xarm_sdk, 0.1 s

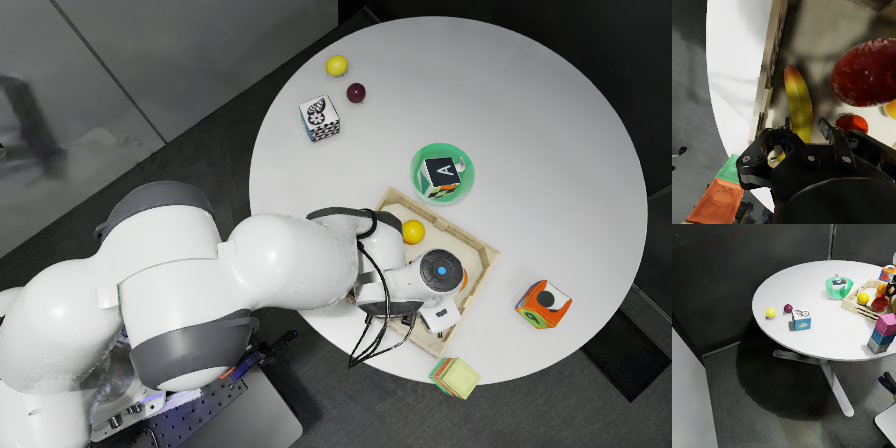R 556 -246 23, 1 0 -100, 85 53 1, 55. Camera 340 -255 1063, 18 24 -95, 78 -63 -1
arm.set_servo_cartesian([556.0, -245.7, 22.7, 179.5, 0.2, 122.3])
arm.set_gripper_position(532)

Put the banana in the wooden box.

arm.set_servo_cartesian([542.7, -244.4, 45.5, 179.7, 0.0, 122.2])
arm.set_gripper_position(528)
